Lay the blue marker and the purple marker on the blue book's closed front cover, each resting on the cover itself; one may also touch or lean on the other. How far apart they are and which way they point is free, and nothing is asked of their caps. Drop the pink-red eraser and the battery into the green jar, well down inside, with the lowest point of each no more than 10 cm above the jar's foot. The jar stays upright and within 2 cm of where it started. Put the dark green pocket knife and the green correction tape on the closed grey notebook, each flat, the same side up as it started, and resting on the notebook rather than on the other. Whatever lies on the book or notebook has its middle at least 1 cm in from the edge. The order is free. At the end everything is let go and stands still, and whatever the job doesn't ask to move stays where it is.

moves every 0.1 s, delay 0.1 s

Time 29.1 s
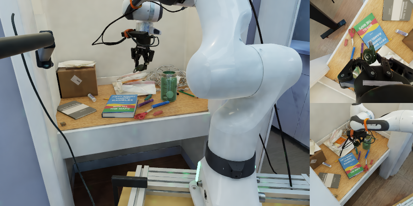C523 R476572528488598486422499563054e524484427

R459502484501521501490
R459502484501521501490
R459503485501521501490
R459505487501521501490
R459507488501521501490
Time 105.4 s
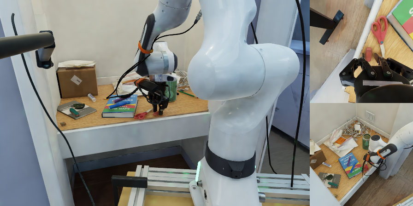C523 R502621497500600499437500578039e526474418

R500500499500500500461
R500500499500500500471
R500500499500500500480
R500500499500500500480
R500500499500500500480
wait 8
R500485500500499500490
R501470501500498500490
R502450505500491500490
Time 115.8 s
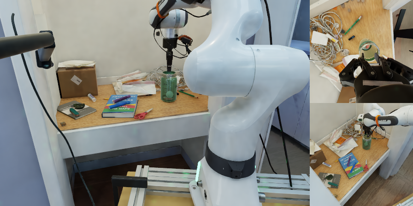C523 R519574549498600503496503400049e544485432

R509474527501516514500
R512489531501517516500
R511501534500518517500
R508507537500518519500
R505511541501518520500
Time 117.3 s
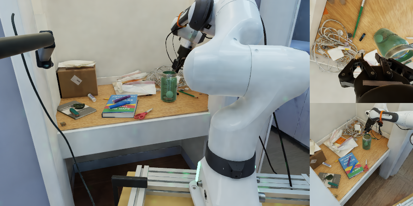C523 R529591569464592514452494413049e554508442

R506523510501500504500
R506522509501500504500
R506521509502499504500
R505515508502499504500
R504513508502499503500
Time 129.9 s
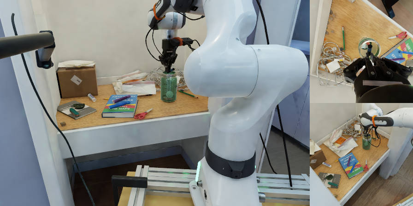C523 R518580549499600499429498429014e538489434

R494490500
R494490501
R494490500
R494491500
R496493500
R499497499
hold
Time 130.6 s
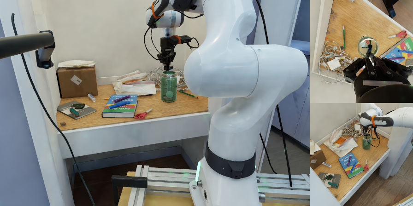C523 R516577549500600501429500429014e537489433

R502502499
R501502499
hold
hold
hold
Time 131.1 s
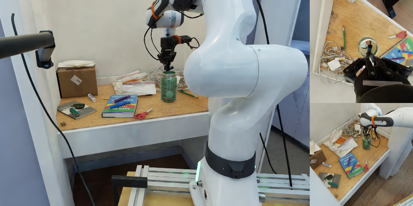C523 R517577549501600500429500429014e537488433

hold
R499500501499500500515
R499499501499500500515
R499499501499500500515
R499500501499500500508
R499500500
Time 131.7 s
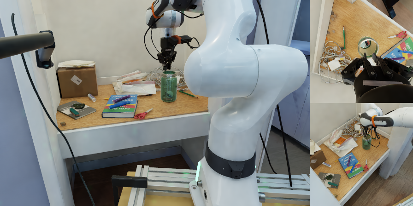C523 R517577549501600500429500429029e537488433

R499500501
hold
R499501502
R499502502
R499503502
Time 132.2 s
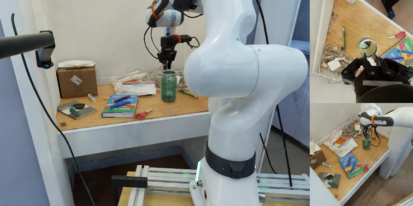C523 R517576549501600499429500429029e537489433

R499502501
R498488501
R496473501
R487457504502500500500
R477446507504500501500
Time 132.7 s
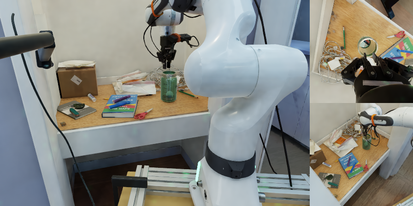C523 R515572550500600499429500429029e536489433

R469449508504500501500
R465455508504500501500
R475472505
R487487505
R497499504
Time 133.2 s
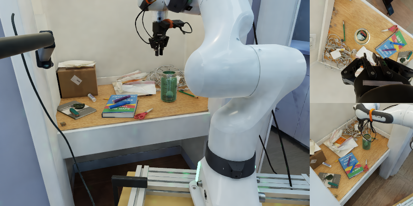C523 R505557552499600504430502429029e533490433

R502504504
R503503503
R503501502
R503499501
R502498501
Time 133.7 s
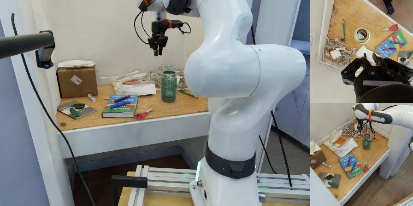C523 R504557553499600504429502429029e532491434

hold
hold
hold
hold
hold
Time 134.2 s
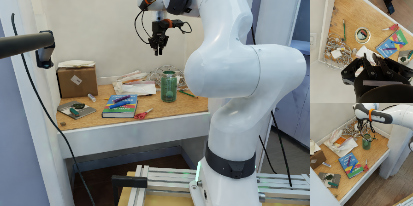C523 R505557553499600504429502429029e532491434

hold
hold
hold
hold
hold
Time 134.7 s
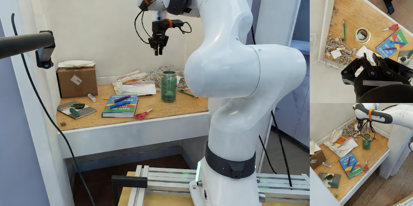C523 R505557553499600504429502429029e532491434

hold
hold
hold
hold
hold
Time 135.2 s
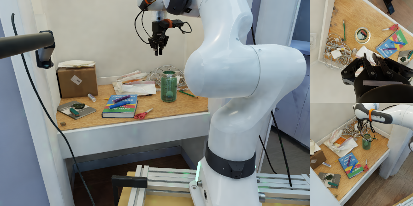C523 R505557553499600504429502429029e532491434

done
